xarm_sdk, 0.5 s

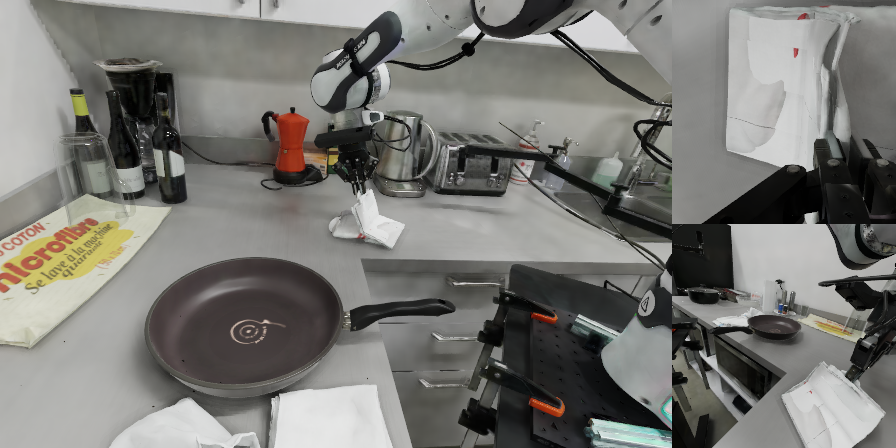R 583 -341 107, -29 0 -96, 95 13 -29, 9. Camera 279 519 470, 35 -82 -45, -90 -43 8
arm.set_servo_cartesian([582.9, -341.3, 106.8, -163.3, -2.3, 97.0])
arm.set_gripper_position(86)

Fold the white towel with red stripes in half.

arm.set_servo_cartesian([596.1, -348.1, 92.1, -160.3, -0.3, 96.3])
arm.set_gripper_position(1)
